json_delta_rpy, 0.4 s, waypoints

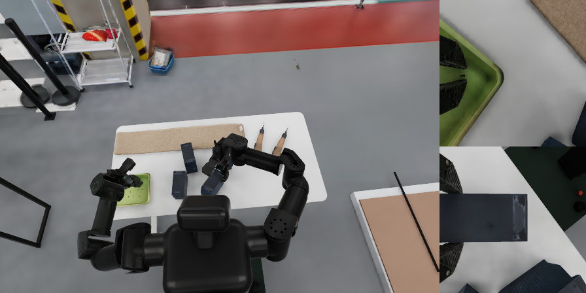R 409 -44 90, -19 14 -97, 59 80 0, 62. L 450 383 16, 30 -35 -89, -77 -64 0, 16. Camera -157 -48 1408, 50 -2 -87, -6 -100 -2

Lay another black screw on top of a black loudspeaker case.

{"right": {"grip": 0.22}, "left": {"position": {"x": -0.8, "y": -1.0, "z": -1.2}, "rotation": {"roll": -0.1, "pitch": 0.4, "yaw": 0.0}, "grip": 0.00}}
